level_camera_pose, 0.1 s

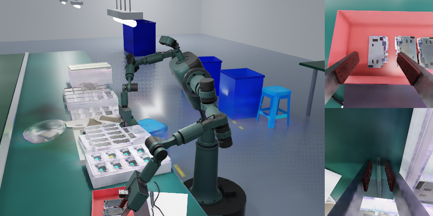R -250 849 1952, 0 100 0, 42 0 -91, 20. L -155 794 1005, -53 84 -9, -18 0 98, 60. Base. Head 11 62. Camera 871, 0 34 94, 100 0 0
R437712738500600500542500409020 L461698501447584491482500598060 B500500500 E500500

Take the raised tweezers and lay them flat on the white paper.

R438713738500600500542500409019 L461698501447584491482499598060
